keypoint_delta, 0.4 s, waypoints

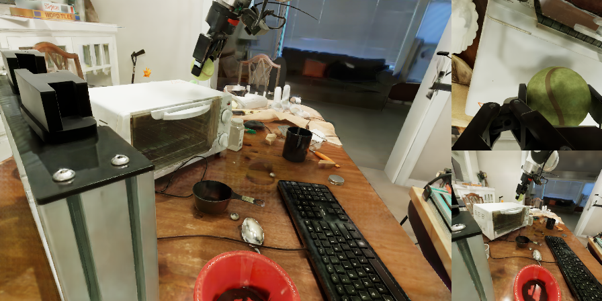R -55 110 691, -34 93 12, -31 1 -95, 65. Camera 375, 4 44 90, 100 -10 0

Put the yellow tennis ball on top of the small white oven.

R450513506496500467510498546
